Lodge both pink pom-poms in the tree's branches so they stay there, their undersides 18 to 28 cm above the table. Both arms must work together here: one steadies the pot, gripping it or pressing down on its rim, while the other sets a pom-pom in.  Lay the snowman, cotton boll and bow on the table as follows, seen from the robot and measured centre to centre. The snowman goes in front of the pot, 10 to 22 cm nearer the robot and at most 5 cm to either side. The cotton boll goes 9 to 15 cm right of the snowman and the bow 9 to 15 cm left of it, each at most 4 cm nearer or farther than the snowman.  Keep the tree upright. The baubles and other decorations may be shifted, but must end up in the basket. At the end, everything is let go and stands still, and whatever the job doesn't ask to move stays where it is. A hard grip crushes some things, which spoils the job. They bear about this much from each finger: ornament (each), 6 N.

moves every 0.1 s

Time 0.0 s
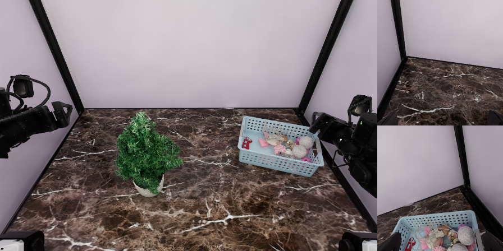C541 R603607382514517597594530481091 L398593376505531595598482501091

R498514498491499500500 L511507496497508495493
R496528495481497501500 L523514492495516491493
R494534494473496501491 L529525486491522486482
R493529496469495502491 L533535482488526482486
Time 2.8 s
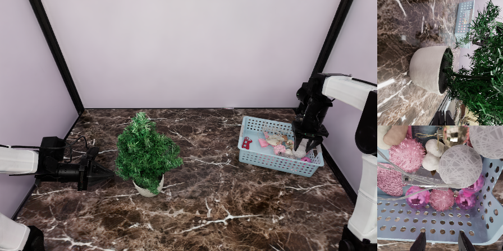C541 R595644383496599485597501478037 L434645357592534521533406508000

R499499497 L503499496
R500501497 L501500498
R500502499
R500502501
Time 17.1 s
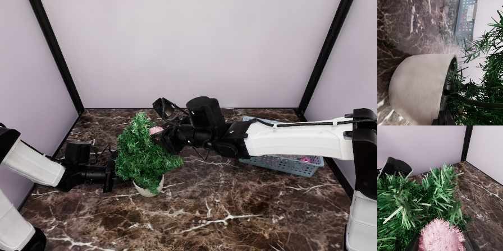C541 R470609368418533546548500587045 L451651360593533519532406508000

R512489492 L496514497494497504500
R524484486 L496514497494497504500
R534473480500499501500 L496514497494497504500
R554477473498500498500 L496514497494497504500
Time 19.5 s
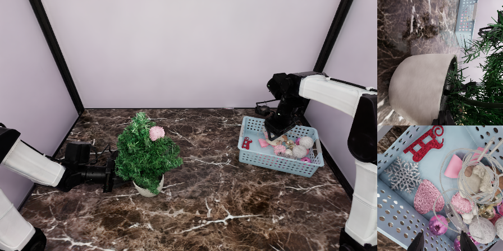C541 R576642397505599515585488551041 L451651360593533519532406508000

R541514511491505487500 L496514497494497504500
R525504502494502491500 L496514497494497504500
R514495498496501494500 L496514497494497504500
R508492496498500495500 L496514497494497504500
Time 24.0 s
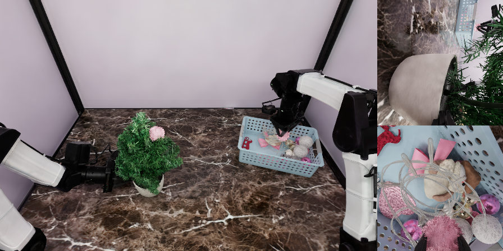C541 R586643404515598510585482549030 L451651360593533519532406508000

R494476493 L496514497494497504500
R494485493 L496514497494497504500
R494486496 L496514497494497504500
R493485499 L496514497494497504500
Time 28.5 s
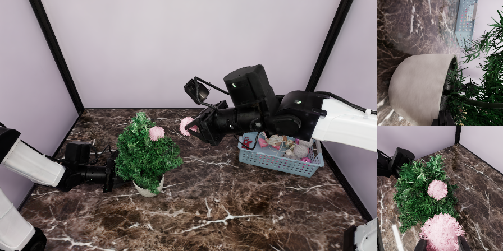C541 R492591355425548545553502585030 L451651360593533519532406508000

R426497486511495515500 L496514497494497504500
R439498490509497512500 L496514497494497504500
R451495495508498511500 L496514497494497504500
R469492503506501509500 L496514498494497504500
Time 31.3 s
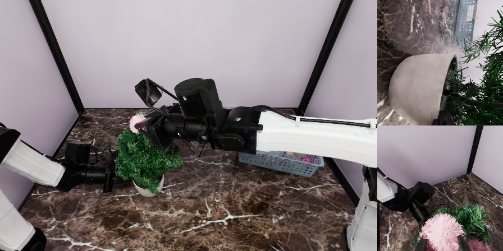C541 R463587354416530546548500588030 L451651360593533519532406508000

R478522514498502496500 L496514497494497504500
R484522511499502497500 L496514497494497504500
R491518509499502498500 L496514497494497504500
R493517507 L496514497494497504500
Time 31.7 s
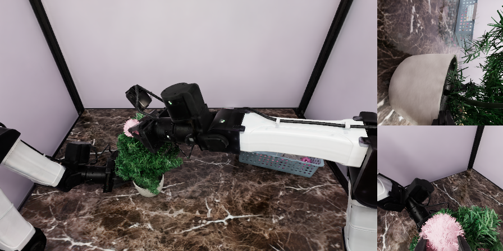C541 R459593356418534546548500587030 L451651360593533519532406508000

R494515506 L496514497494497504500
R495514505 L496514497494497504500
R495515505 L496514497494497504500
R496520505 L496514497494497504500
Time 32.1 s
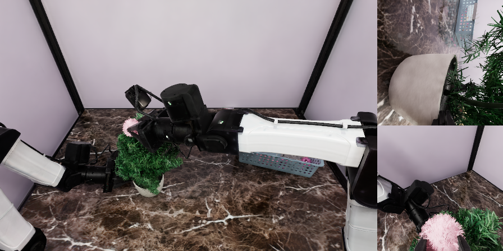C541 R458592356417532546549500587030 L451651360593533519532406508000

R496525505 L496514497494497504500
R496528505 L496514497494497504500
R496528505 L496514497494497504500
R496525505 L496514497494497504500
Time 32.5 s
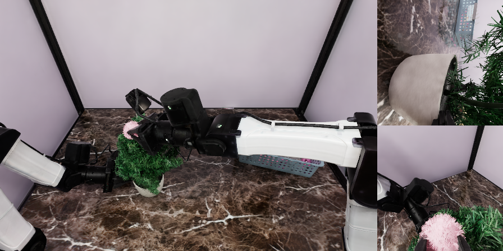C541 R458595356417532546549500587030 L451651360593533519532406508000

R497521504 L496514497494497504500
R497518504499501498516 L496514497494497504500
R498517504499501498516 L496514497494497504500
R498517504499501498511 L496514497494497504500
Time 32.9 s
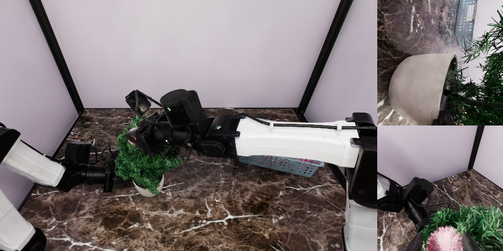C541 R457595356417532546549500587045 L451651360593533519532406508000

R498518504 L496514497494497504500
R498517503 L496514497494497504500
R499514502 L496514497494497504500
R500506502 L496514497494497504500
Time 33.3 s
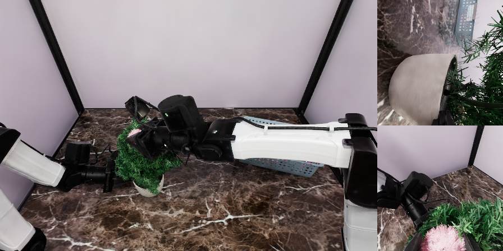C541 R457600357418534546549499587045 L451651360593533519532406508000

L496514497494497504500
R500496501 L496514497494497504500
R500496501 L496514497494497504500
R501497501 L496514497494497504500
R501497501 L496514497494497504500
R501497500 L496514497494497504500
R500497500 L496514497494497504500
R500497500 L496514497494497504500
R500497500 L496514497494497504500
R500498500 L496514497494497504500
R500497500 L496514497494497504500
R500497500 L496514497494497504500
R500497500 L496514497494497504500
R507492497 L496514497494497504500
R513486493 L496514497494497504500
R524481487 L496514497494497504500
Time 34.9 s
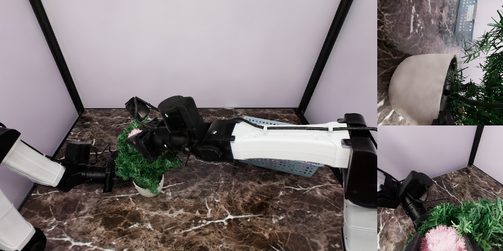C541 R457600357418534546549499587045 L451651360593533519532406508000

R535476481 L496514497494497504500
R555478476499503500500 L496514497494497504500
R568482476497506501500 L496514497494497504500
R572497487493514500500 L496514497494497504500
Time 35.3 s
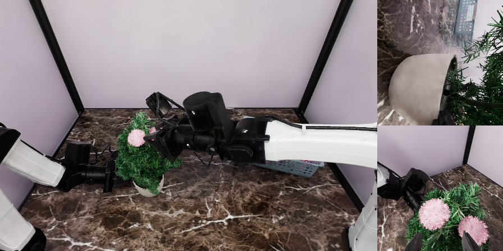C541 R473594352420534550553500585045 L451651360593533519532406508000

R568507498489520499500 L496514497494497504500
R561521514486526498507 L497509498495498503500
R560535525484530496507 L499504498497499502500
R562542530483532495508 L499503498497500502500
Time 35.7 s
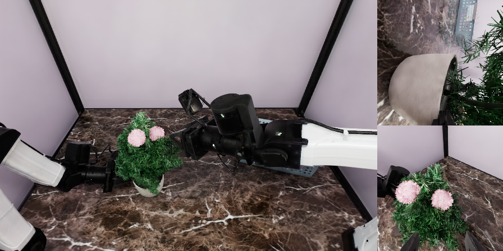C541 R488594353429537560567508574052 L451651360593533519532406508000

R566541534483534495500 L499501497496500501500
R567537532483534497507 L499495493496502501500
R567534530483534497505 L499489490497503501500
R567534529483533497507 L488486486497504501500
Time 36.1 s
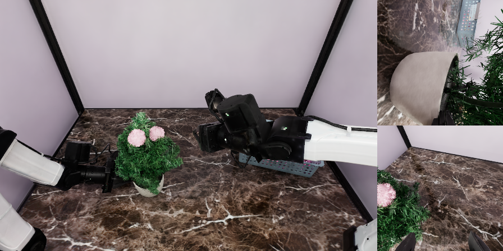C541 R507605367455550575589516543060 L450651359592535517534407512000

R567536528483533497500 L478483483499504500500
R567536527483533496506 L466479489503503499500
R566536525483533496500 L460474495506502498500
R564536525483533496506 L463466501514502499514
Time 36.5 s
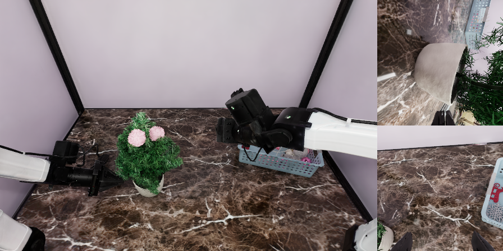C541 R526613377481561577598519509067 L439651356589541519538409518002

R561536526483534496500 L468461504520503500507
R561534526483534496506 L474456503528503503510
R561534525482534496500 L476453504533503506500
R561534524482533495506 L478450506537502508515
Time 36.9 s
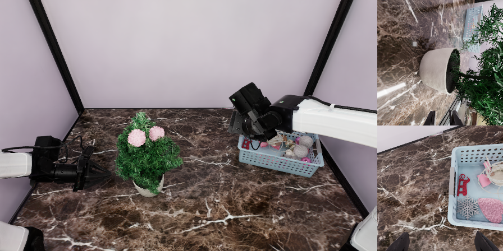C541 R543621388506572569595518474074 L430644357586543528544410502014

R561534522482533495500 L477448509539501510510
R561536520482532495500 L476450511539499511516
R563538519482532495500 L476452512537498512510
R562538520482531495500 L480458511532498510510
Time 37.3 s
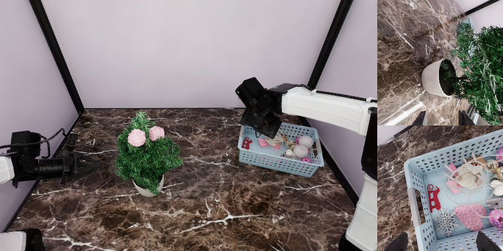C541 R558629398524579556583512446076 L423635358580542542553417481031

R559538521483529495500 L485463510526499508500
R547532515485523496500 L491471508519501505500
R536526508487518497500 L495476507515502503500
R520516497490510497500 L498477507513502501500
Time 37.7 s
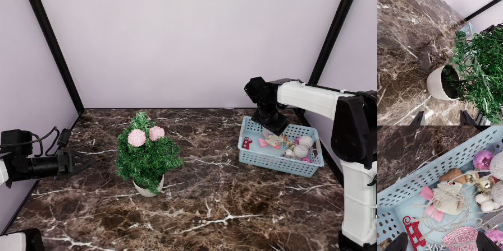C541 R576640409539584537564504424076 L420631359577542549559424472035

R510508491492505497500 L498478506512502501500
R503505487493502497500 L498478506511502500500
R502504487494501498500 L498478506511502500500
R501504489494500498500 L499479506511502500500
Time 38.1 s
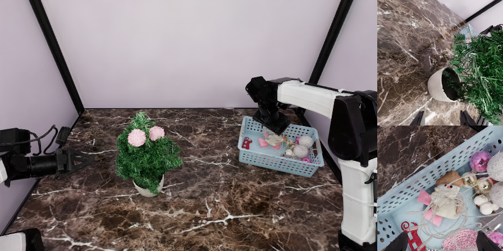C541 R577640410540585535562504422076 L419629360576541551560426469035

R501504489494500498500 L501483503508502499500
R501504490494500498500 L503489501506502499500
R500503492496500498500 L502494501503502499500
R499503495497499498500 L501497502
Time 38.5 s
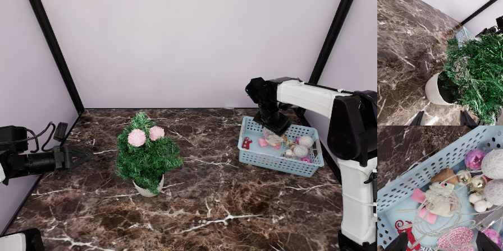C541 R577641407541585532562500421076 L419626361577537552559428464035

R499502497
hold
L500502500
L500502500
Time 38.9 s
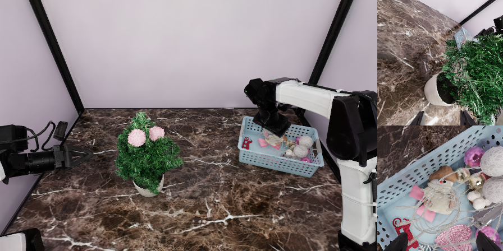C541 R577641407542586531562498422076 L419625361577537551559428463035

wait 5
R503509509502500501500
R504518517504499501500
R511535519503500501500
R517550518500500500500
R520548515
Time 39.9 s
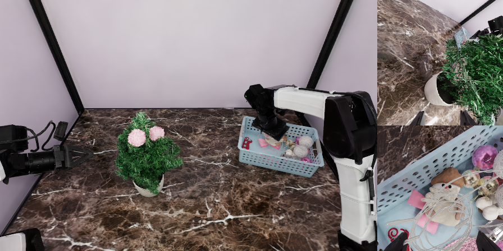C541 R578648410542585532563499422076 L419625361577537551559428463035

R517539514
R511527513
R508520513503499502500
R508521510
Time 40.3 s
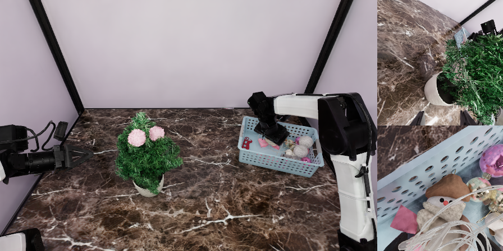C541 R583659413543585531562497422076 L419625361577537551559428463035

R510524506500500502500
R508519503
R504512502
R501507501499499502495
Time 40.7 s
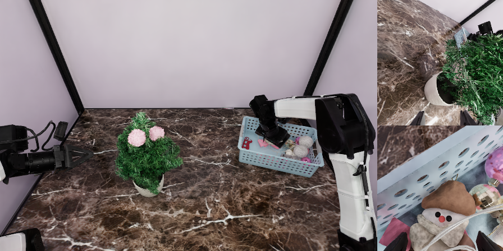C541 R586663415543585531562497422076 L419625361577537551559428463035

R500506500499499502495
R500506499499500502495
R500505499499500502495
R500505498499500502495
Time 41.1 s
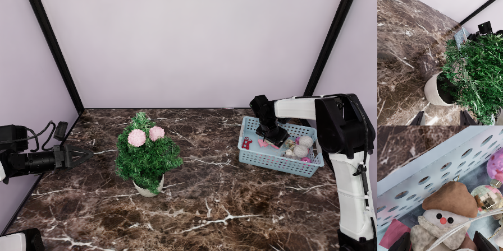C541 R586663415543585531562498422069 L419625361577537551559428463035

R500504498499500502495
R499503498499500501495
R499501499499500501495
R499500499500500500495
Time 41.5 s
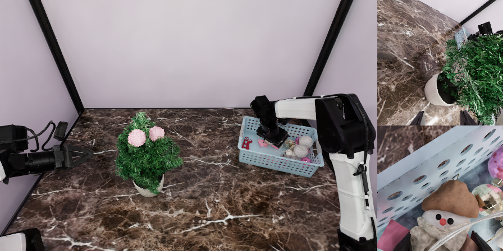C541 R586664415542585531562498422062 L419626361577537552559428464035

R499500499500500500495
R499500499500500500495
hold
hold
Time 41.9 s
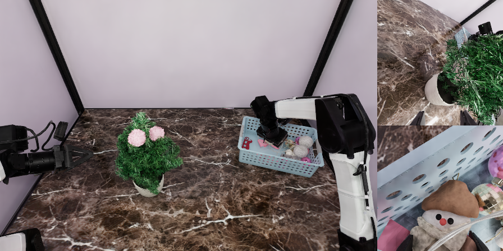C541 R586664415542585531562498422058 L419626361577537552559428464035

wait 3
R499490493498501499500
R497482486496501499500
R493466481495502498495
R488450479496502498495
R479429483501501499495
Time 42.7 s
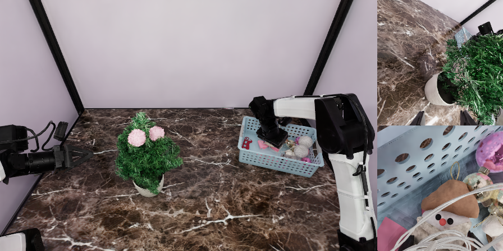C541 R584662410543587524562491422055 L419626361577537551559428464035

R474413488506500501495
R477415494509500501495
R482424497509501501495
R492449496506502500509
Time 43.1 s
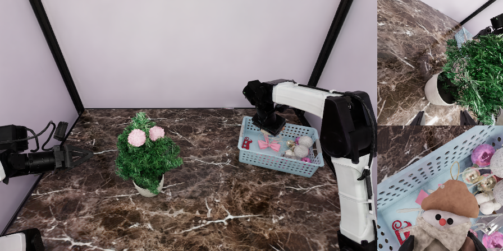C541 R576644409540587529563497423055 L419626361577537551559428464035

R500468495504502499500
R503477495503502498500
R503478498504502499500
R503478499505502499500
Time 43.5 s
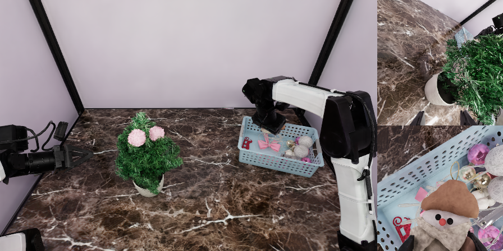C541 R575642408541587528563495422055 L419626361577537551559428464035

R502478501505501499500
R502478502505501499500
R501479502505501499500
R501485503504500499500
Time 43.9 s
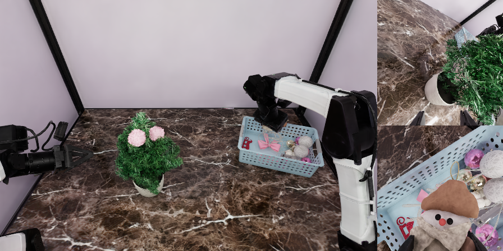C541 R576638408541586530562498421055 L419626361577537551559428464035

R500494501
hold
R500505500
R500505500
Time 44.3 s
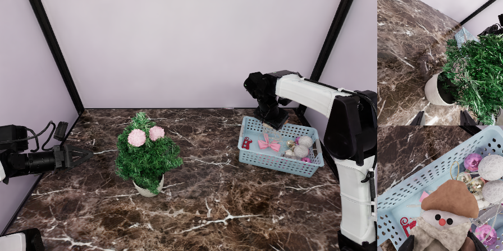C541 R576636408542585532562499421055 L419626361577537551559428464035

R500505500
R500505500
R500505500
R500505500
R500505500
R500505500
R500505499
R490504495500495500500
R481504490501489501500
R466504473501481501500
R454495462503475502500
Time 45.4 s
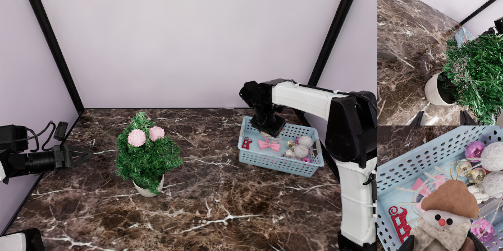C541 R572642401541586531570492429055 L419626361577537551559428464035

R446487455505471504500
R442486455506470506500
R442492455504470506500
R443498454502471506500
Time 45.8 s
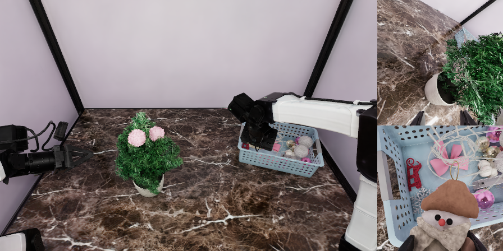C541 R556639385530585544588494453055 L419626361577537551559428464035

R442500453501470505500
R442501451501470505500
R442499450501470506500
R442499450500470506500
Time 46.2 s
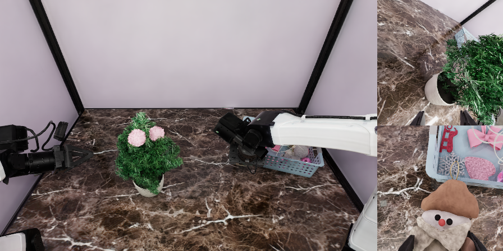C541 R540640368515585551598493483055 L419626361577537551559428464035

R442499449500470506500
R442500448499470506500
R441501447499470505500
R441500447498469506500
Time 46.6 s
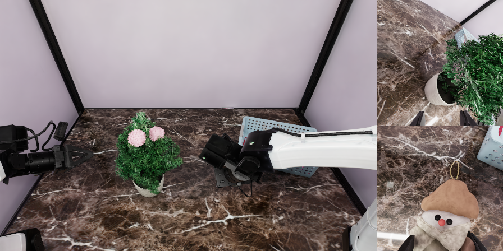C541 R525641354500585553599494511055 L419626361577537551559428464035

R441502447498470505500
R442505448498471505500
R441510449498475504500
R438515451497478503500
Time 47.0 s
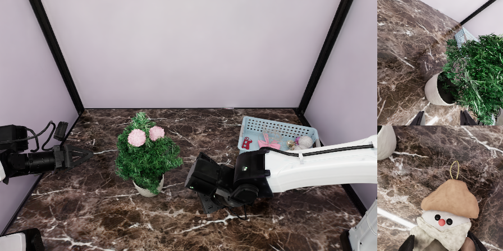C541 R508643336482585550591494542055 L419626361577537551559428464035

R434518454497482503500
R429516456497485504500
R428516457497486505500
R429518457496486504500
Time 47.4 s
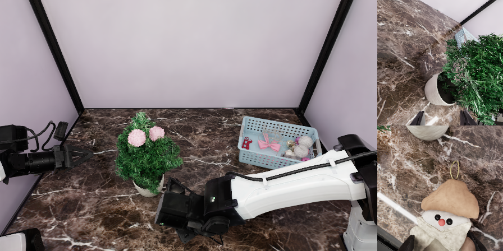C541 R490650322476586546582493557055 L419626361577537551559428464035

R427520467496487504500
R423520477496487505500
R431519492497490505500
R442519501497492505500
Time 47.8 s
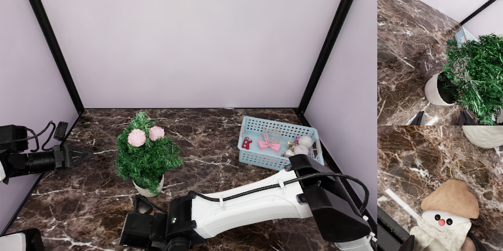C541 R470657316470586542575494565055 L419626361577537551559428464035

R460518503497495505500
R470517503496496505500
R479518503496498504500
R483518504496499503500
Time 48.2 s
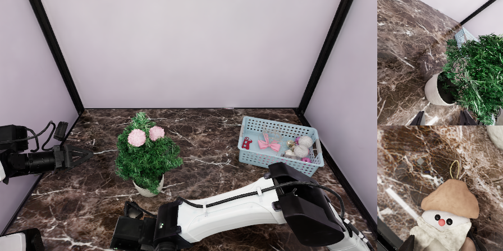C541 R465663317469586541573494568055 L419626361577537551559428464035

R484512503497499504500
R486506501497499504500
R486501500497499505517
R488500500496499505517
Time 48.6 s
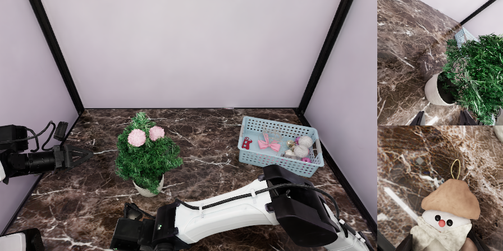C541 R464666317470586541573493568065 L419626361577537551559428464035

R488500500496499505512
R489501500496499504500
R491501500497500503500
R493501500
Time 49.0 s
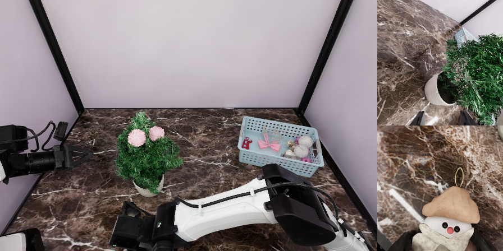C541 R462666318467586539573497568071 L419626361577537551559428464035

R495500499
R498500499
hold
hold
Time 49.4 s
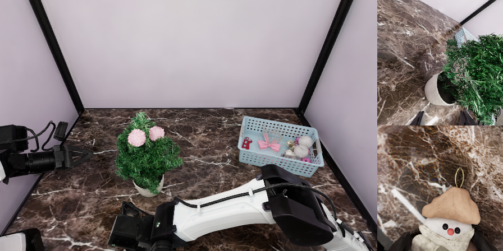C541 R461666317466586538573498569071 L419626361577537551559428464035

hold
R507491497500500498500
R514483495500501496500
R516466491500500497500
R515449489
R517428492501499504500
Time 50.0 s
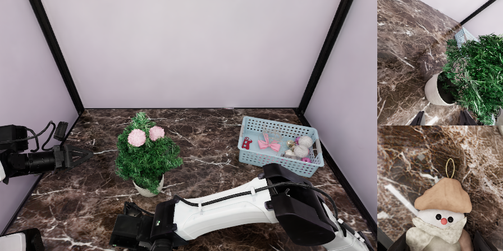C541 R464664317471588538573495569071 L419626361577537551559428464035

R518412495501497509500
R540427507502497507500
R562454519502497503500
R577484528501496497500
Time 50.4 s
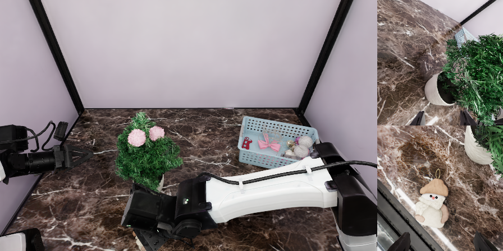C541 R474644318463585538571500570071 L419626361577537551559428464035

R577497535501496496500
R569496537501495498500
R564491534502493500500
R561488533502491502500
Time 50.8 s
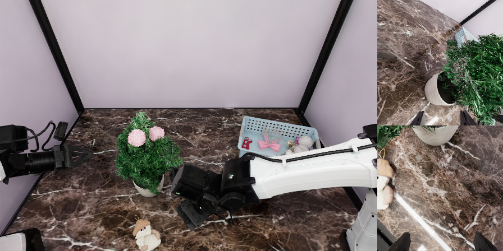C541 R498644331468587537571496570071 L419626361577537551559428464035

R560488535502490502500
R559491537502489501495
R557493538502489500495
R556496538502488499495
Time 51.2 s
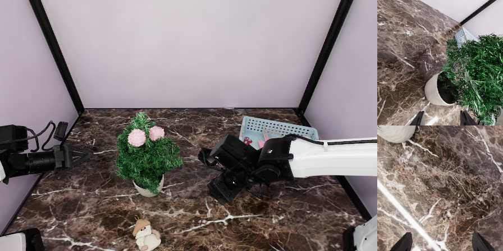C541 R517641346466586537570496572067 L419626361577537551559428464035

R555497537502487499495
R555497537502487499495
R554497536502487500495
R553498535502487500495
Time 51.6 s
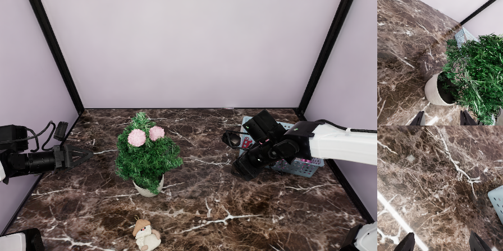C541 R534640361466586538568495573061 L419626361577537551559428464035

R553499533501487499495
R552499532501487499495
R550499533500486499495
R548498536500487500495
